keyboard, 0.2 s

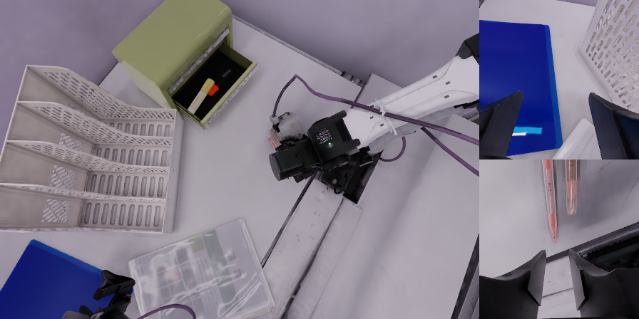R 155 685 151, -10 98 20, 84 -2 54, 31. L -336 641 -142, -84 19 50, 49 -12 87, 87. Camera 736, -1 97 25, 100 1 0

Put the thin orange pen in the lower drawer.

R> a2 f4 x1
